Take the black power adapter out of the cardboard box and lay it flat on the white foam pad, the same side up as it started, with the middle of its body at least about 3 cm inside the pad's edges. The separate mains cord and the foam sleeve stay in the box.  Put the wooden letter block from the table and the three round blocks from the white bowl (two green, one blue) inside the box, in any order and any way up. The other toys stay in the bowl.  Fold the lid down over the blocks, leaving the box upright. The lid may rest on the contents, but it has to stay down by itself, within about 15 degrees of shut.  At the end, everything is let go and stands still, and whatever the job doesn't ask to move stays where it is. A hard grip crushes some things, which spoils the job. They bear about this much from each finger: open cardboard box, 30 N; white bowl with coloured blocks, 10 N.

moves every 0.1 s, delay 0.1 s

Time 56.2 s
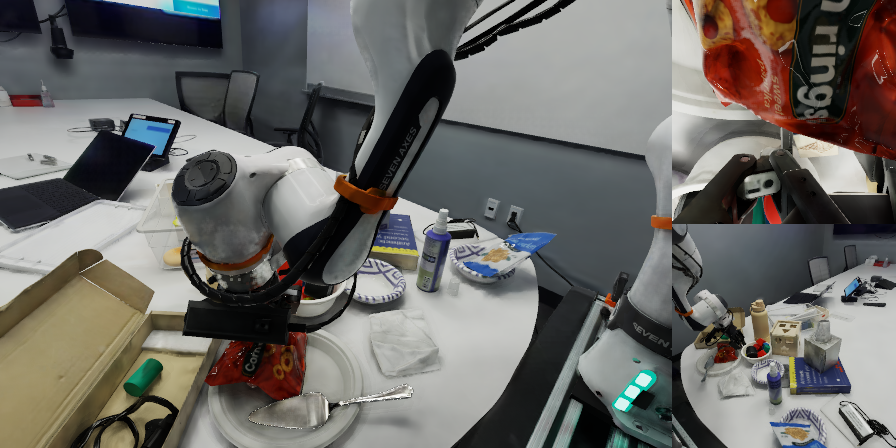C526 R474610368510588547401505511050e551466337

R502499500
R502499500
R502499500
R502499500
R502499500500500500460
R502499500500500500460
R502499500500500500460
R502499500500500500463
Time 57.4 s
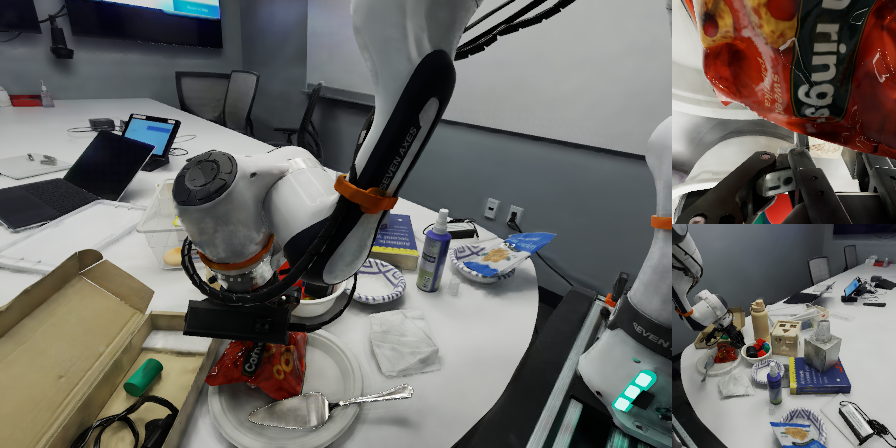C526 R475610369510588547401505511029e551466338

R501499499
R501499499
R500499498
R499494497
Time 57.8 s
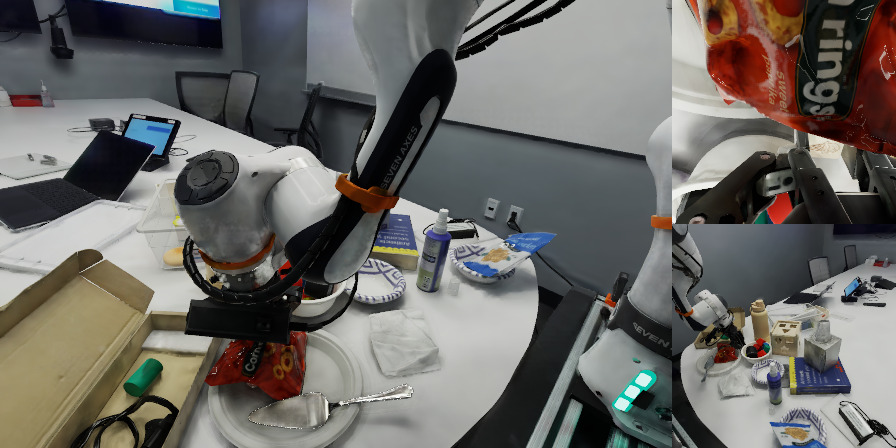C526 R475610369510588547401506511029e551466338

R498489496
R498478493
R498469490
R500457486
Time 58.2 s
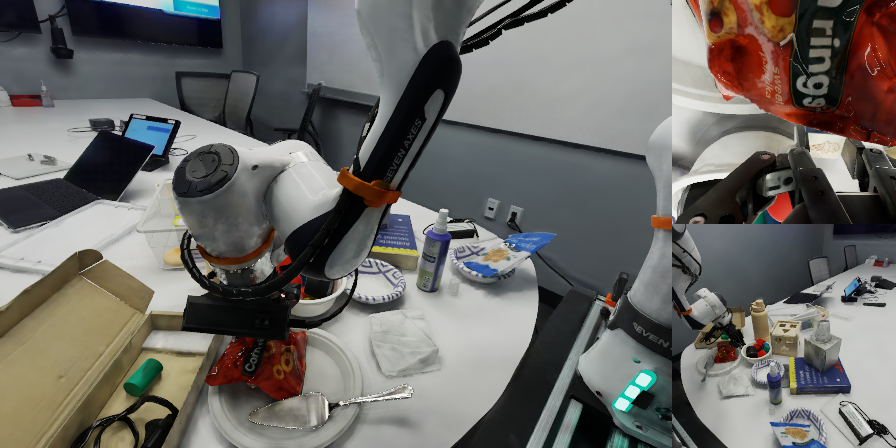C526 R474607368508588546401504510029e553464337

R502448483
R497448481500500497490
R492452480500499497490
R480471482500498497490
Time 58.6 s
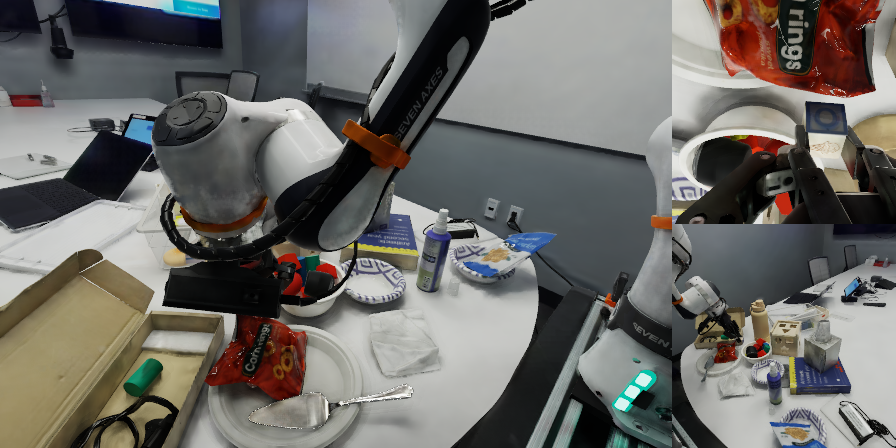C526 R471594363507588546401502510029e559459336

R468489485501498498490
R459503487501498498490
R453512488501497497490
R449517489501497497490
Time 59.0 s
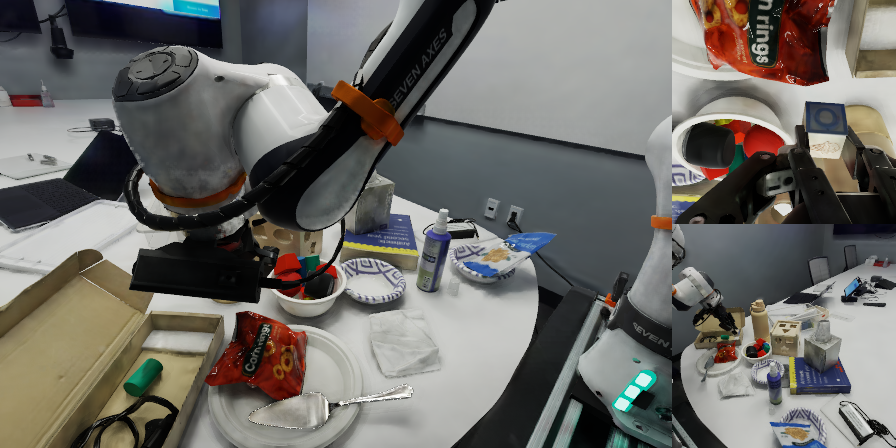C526 R464587359504588547400500507029e559458335

R450519489501497497490
R460517491500498497490
R465515492500499497490
R470513493500499497490
